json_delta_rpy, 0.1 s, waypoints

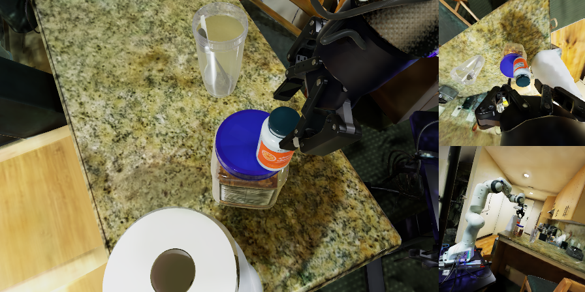R 648 79 278, 36 4 -93, -11 99 0, 64. Camera 710 292 626, 4 -44 -90, -100 -8 0

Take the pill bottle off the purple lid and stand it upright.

{"arm": {"position": {"x": 1.6, "y": -1.5, "z": -3.1}, "rotation": {"roll": 0.0, "pitch": -0.2, "yaw": 0.1}, "grip": 0.28}}
